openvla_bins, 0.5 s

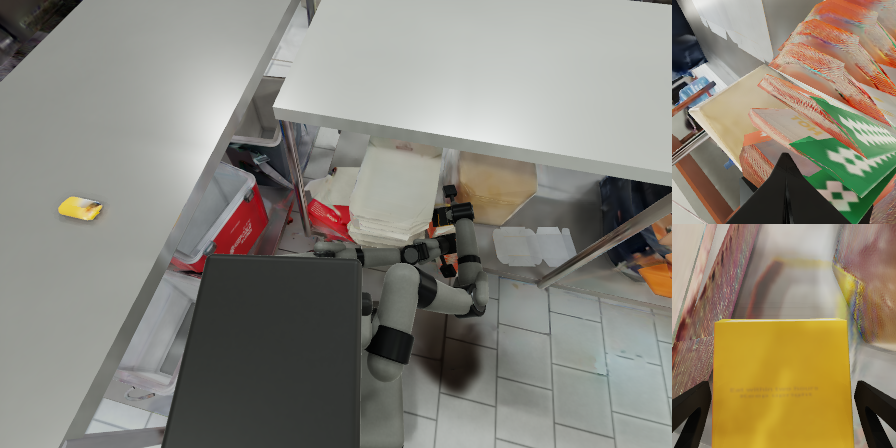R 418 -28 1329, -3 4 100, 99 -13 3, 89. L 421 64 1230, 71 -11 70, -67 21 71, 0. Camera 1449, -2 -47 -88

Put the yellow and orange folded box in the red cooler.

126 128 130 127 125 126 229 128 128 128 128 128 128 0
